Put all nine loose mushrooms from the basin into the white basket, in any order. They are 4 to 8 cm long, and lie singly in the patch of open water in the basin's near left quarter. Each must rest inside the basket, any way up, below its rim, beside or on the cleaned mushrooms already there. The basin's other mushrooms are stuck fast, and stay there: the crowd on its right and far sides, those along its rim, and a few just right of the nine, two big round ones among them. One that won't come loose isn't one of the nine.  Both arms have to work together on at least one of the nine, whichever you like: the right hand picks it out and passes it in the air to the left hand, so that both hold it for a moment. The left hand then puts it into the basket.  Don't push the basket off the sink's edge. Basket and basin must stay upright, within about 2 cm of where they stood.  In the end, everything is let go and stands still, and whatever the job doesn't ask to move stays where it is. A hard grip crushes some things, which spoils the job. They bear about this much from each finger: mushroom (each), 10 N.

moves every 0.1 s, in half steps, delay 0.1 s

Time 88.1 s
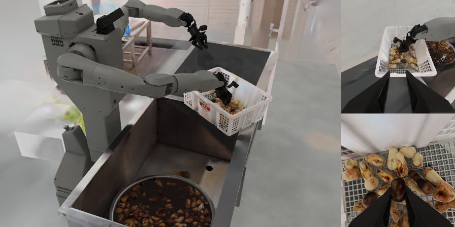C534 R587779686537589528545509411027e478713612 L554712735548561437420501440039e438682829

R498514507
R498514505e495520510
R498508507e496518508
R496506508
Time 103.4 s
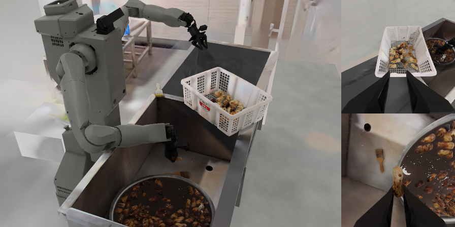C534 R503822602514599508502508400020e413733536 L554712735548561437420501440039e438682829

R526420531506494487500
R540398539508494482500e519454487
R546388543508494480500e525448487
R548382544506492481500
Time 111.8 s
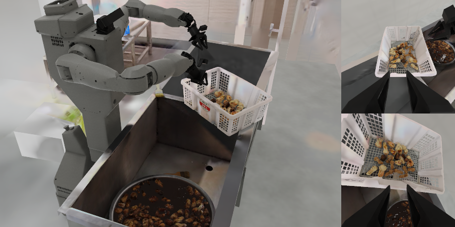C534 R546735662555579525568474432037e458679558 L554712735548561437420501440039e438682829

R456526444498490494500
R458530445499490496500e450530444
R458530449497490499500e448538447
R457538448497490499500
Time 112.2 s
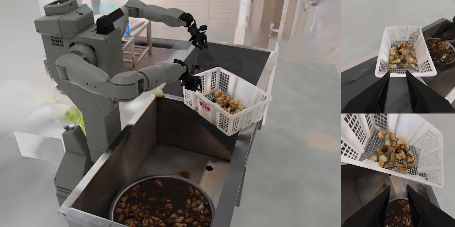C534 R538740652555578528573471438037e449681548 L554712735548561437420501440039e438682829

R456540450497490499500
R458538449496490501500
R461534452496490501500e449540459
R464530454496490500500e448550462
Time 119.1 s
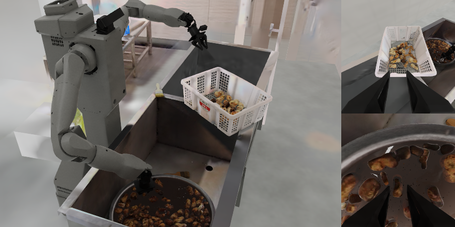C534 R461859574491597522593500536037e385740533 L554712735548561437420501440039e438682829

R500512504
R501506504
hold
hold
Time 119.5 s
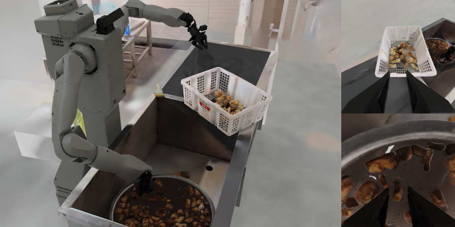C534 R462860574491597522593500536037e385741534 L554712735548561437420501440039e438682829

hold
R498500501503500501495
R498500501503500501495
R498500501500500500492
R500498500500500500492
R500498500500500500492
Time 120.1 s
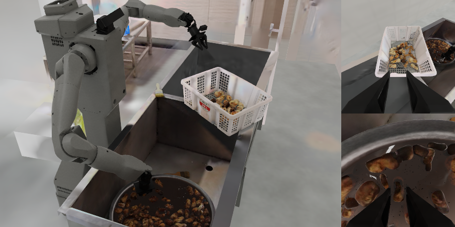C534 R462861574491597522593500537026e385742534 L554712735548561437420501440039e438682829

R502498499500500500492
R501500497500500500495
hold
hold
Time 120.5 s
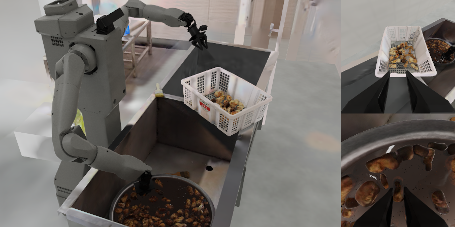C534 R462861574491597522593500537021e385741533 L554712735548561437420501440039e438682829

R503486501
R502472499
R510450505
R515434499
R532412507499500492500
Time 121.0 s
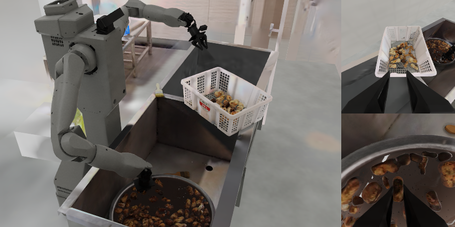C534 R462854576490597523593501537021e384738532 L554712735548561437420501440039e438682829

R542398516500498489500
R545394530501496487500
R550396533503496484500
R542414534503496486500
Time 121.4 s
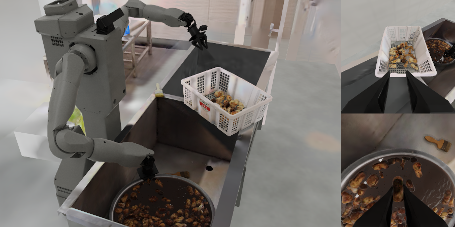C534 R470834582498597524591492540021e383733529 L554712735548561437420501440039e438682829

R536430527502496489500
R519462512500498494500
R507486502
R499498496
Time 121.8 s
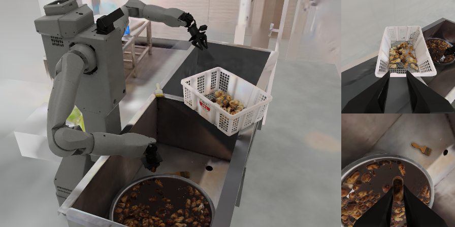C534 R476824587503597526590486542021e384730528 L554712735548561437420501440039e438682829

R498500494
R500500494
R500500494
hold
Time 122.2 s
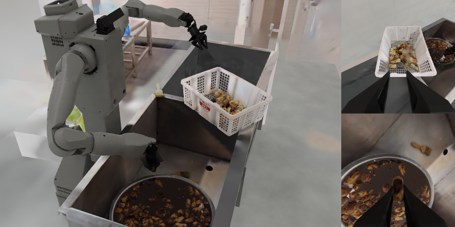C534 R475824586503597525590486541021e384730528 L554712735548561437420501440039e438682829

hold
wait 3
R513478512500500496500
R526456525501498491500
R541430542501494487500
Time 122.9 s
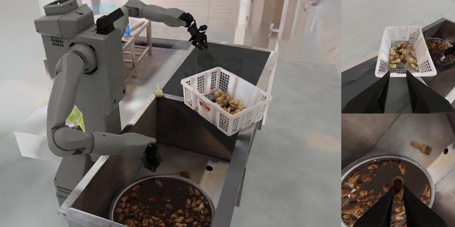C534 R476822588504597525590486541021e384729527 L554712735548561437420501440039e438682829

R557412551502494482500
R562404558503494480500
R562406565503494480500
R562408569502492482500
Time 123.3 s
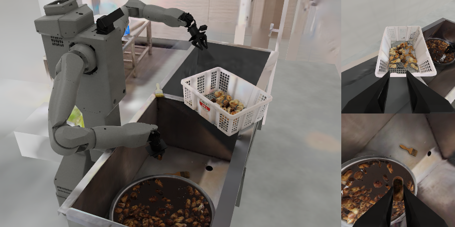C534 R487804597515595526586474543021e389728527 L554712735548561437420501440039e438682829

R562408571502492482500
R566406574503494480500
R566408574503494480500
R565412572501492480500
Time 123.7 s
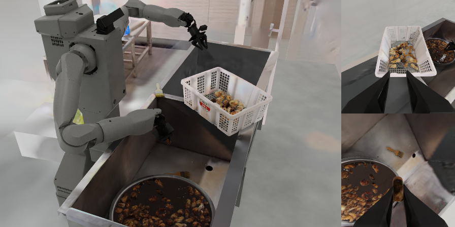C534 R499787609526593528581464545021e399728529 L554712735548561437420501440039e438682829

R566412574501492480500
R566410576501492480500
R567412578501492480500
R568414580501494480500
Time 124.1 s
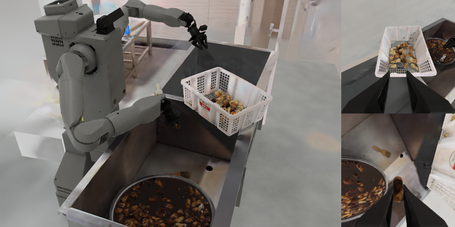C534 R511771622536589529574454549021e412727533 L554712735548561437420501440039e438682829

R568414580501494480500
R569416579499494479500
R571416576499494479500
R566422576500494483500
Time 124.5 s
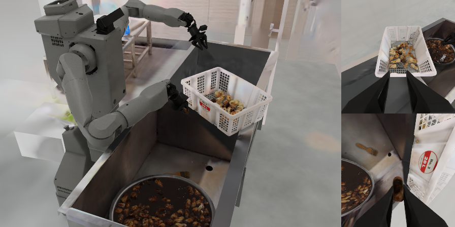C534 R524755636546583530566445551021e427726540 L554712735548561437420501440039e438682829

R563428573499494485500
R555440563498496488500
R547448557498496490500
R543454552497496492500
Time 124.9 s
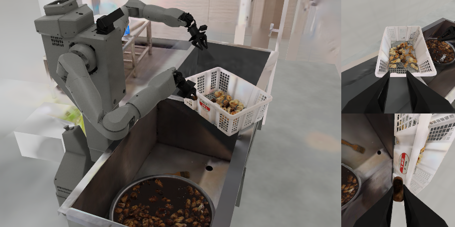C534 R535744648552580530560441553021e441723548 L554712735548561437420501440039e438682829

R544454550495496493500
R545454554493496494500
R546456556493496494500
R547460557494496496500
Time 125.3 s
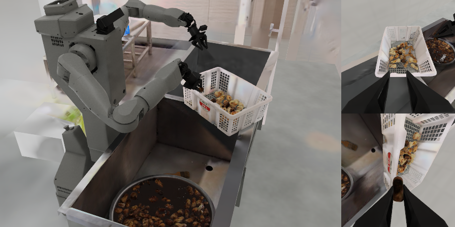C534 R545735656555579528557440556021e451718557 L554712735548561437420501440039e438682829

R545464558494496496500
R545466558494496496500
R545470560493494498500
R548476561494494500500
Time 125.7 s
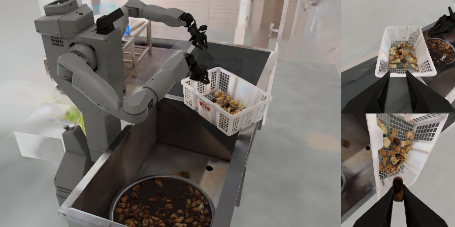C534 R554730666555579525556442560021e461713567 L554712735548561437420501440039e438682829

R549478563494496500500
R547486564494496502500
R547492564494494502500
R546504562494494502500
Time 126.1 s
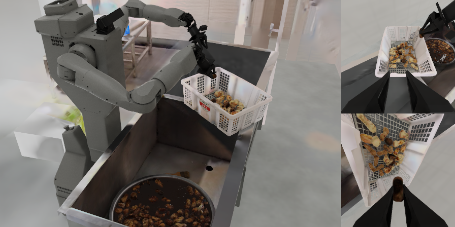C534 R564727676554581523555445563021e470709580 L554712735548561437420501440039e438682829

R544514563492496503500
R541528559492496503500
R538536558494494502500
R533546550495494504500
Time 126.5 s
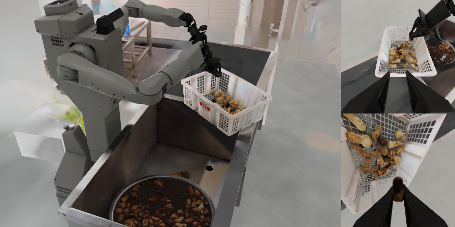C534 R573732686551584520555450567021e475707593 L554712735548561437420501440039e438682829

R532554541495496504500
R525560538494496502500
R519568535493494505500
R514570531493494505500
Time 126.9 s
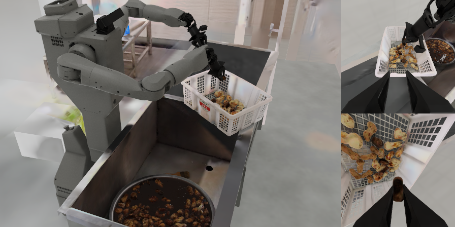C534 R579744691548586518555455570021e478709604 L554712735548561437420501440039e438682829

R515568529495496504500
R512568526495496504500
R510572522495494504500e502512540
R506574521495494504500e500514536
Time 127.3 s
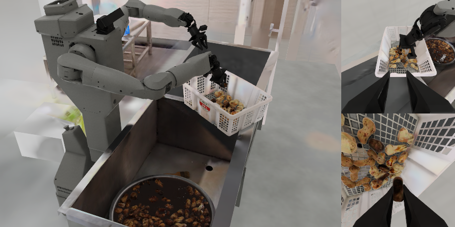C534 R582758694546588515554459573020e478713612 L554712735548561437420501440039e438682829

R506568517495496504500
R504538516
R502534516
R500540513
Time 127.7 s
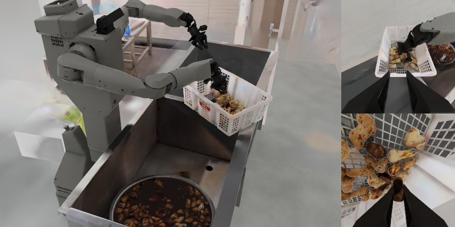C534 R583768696543589514554461575020e478716617 L554712735548561437420501440039e438682829

R502542510498498501500
R497534510
R498526511
R500520511
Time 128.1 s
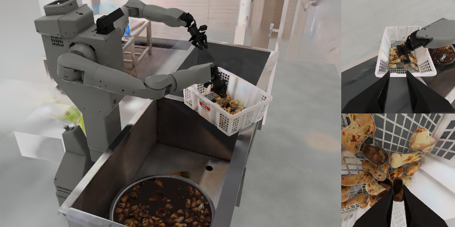C534 R583775697543589514554462575020e477719619 L554712735548561437420501440039e438682829

R501518508
R499516509
R499518509
R497518510
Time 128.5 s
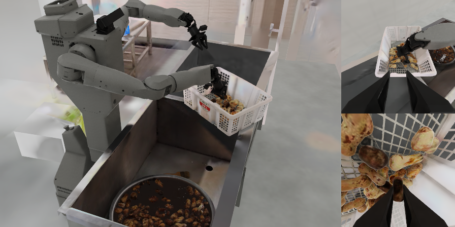C534 R584778697543589514554462575020e477720621 L554712735548561437420501440039e438682829

R499516509
R499512509
R498506507
R497502510
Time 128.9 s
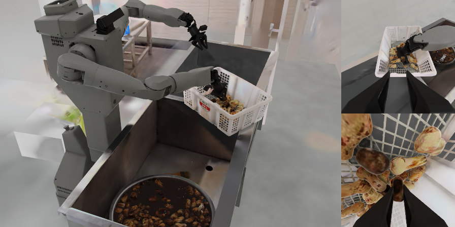C534 R584780697543589514554462575020e477721622 L554712735548561437420501440039e438682829

R499500509
R499500509
R498500507
R498500507
R498500505
R498500505
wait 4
R501500497500500500523
R499500498498500501523
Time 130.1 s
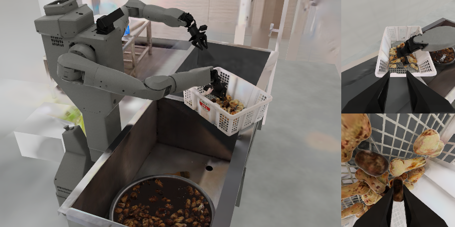C534 R584780698543589514554462575029e477721622 L554712735548561437420501440039e438682829

R500500500498500501513
hold
hold
hold
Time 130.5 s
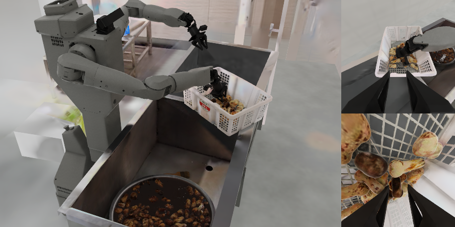C534 R584780698543589514553462576042e477720622 L554712735548561437420501440039e438682829

R500488496
R499472496
R498446494502500499500
R499424492
R499398481504502494500
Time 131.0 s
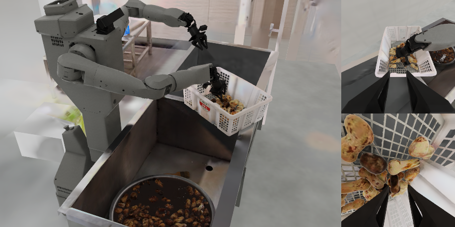C534 R582773699543589514552462576042e477718619 L554712735548561437420501440039e438682829

R496384478507504491500
R488378473509502490500
R484380468508502493500
R476384458508502493500
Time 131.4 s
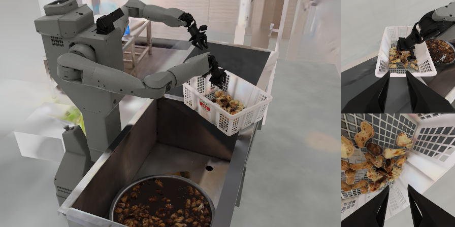C534 R579750696548586519551456574042e478710607 L554712735548561437420501440039e438682829

R470386453509502490500
R460406442507502491500
R454426434506504493500
R452452434507504495500
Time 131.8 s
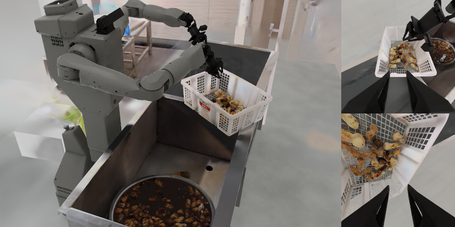C534 R572730687553582523549449571042e475705592 L554712735548561437420501440039e438682829

R453472436505502496500
R452490439506502498500
R450502440506502498500
R450514440506502500500
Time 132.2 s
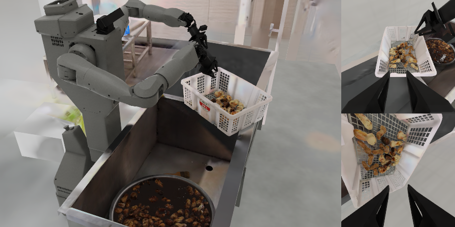C534 R562727676556579525548445569042e469705577 L554712735548561437420501440039e438682829

R452518439e455512429
R455524440505502502500e454514434
R455528442505500502500
R457534446506500504500
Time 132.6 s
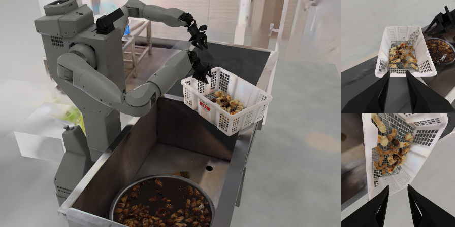C534 R553730665555579527548443567042e460709564 L554712735548561437420501440039e438682829

R455542446506502504500
R456542450504502505500
R456542450502502506500
R461544451501502508500
